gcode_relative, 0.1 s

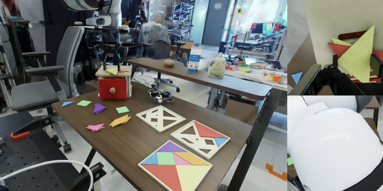R 647 245 126, -1 0 -100, 65 -76 0, 59. Camera 249 -348 318, 65 64 -41, 71 -70 4

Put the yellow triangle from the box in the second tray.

G91 G1 X0.2 Y-6.9 Z7.8 A0.0 B0.0 C2.7 S19.2
